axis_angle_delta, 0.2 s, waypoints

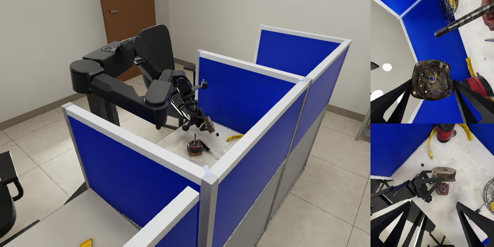R 408 43 269, 32 21 -93, 44 -90 -5, 95. L 477 65 163, 75 -64 16, 38 23 -89, 83. Camera 732 -1009 912, -27 78 -56, 94 33 0

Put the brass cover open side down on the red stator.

right position: 0.0 0.0 -0.1; rotation: -0.68 -0.50 -0.54 0.2; gripper: 9.6
left position: -2.3 -0.1 0.6; rotation: 0.38 -0.92 -0.05 8.7; gripper: 6.5
